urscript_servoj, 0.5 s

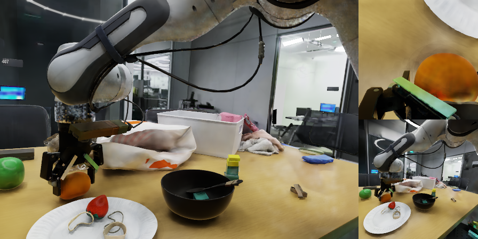R joints 20 27 -2 -100 0 127 11, 625 214 20, -1 1 -100, -13 99 1, 84. Camera 97 478 279, 62 -77 -13, -77 -63 6
servoj([0.3572, 0.4754, -0.0358, -1.7379, -0.0085, 2.2170, 0.1938])
rq_move(1)

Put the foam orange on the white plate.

servoj([0.3558, 0.4806, -0.0323, -1.7250, -0.0092, 2.2097, 0.1956])
rq_move(0)
